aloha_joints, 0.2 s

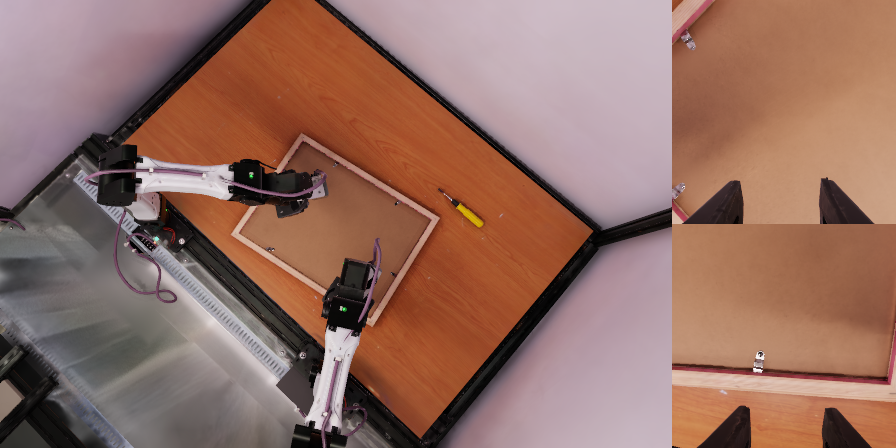R joints 30 65 49 -62 0 20, 183 -202 112, 18 10 -98, 16 -98 -7, 30. L joints -46 94 70 -41 -8 -8, 286 42 116, 39 -19 -90, -57 -82 -7, 32. Camera 110 -227 1357, 14 13 -98, 67 -74 0
[-0.799, 1.647, 1.217, -0.716, -0.144, -0.147, 0.37, 0.517, 1.127, 0.852, -1.084, 0.004, 0.353, 0.35]

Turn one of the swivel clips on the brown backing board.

[-0.643, 1.925, 1.586, -0.934, -0.059, -0.377, 0.36, 0.664, 1.197, 0.765, -0.871, 0.007, 0.596, 0.34]
